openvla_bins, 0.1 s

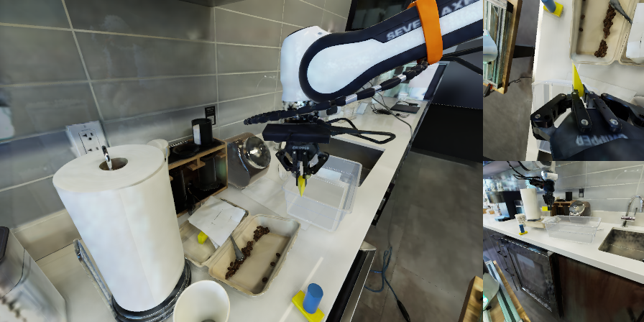R 162 54 527, 13 91 39, -86 -9 50, 13. Camera 635, 2 -88 -47

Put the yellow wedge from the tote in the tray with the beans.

118 142 124 128 131 128 0
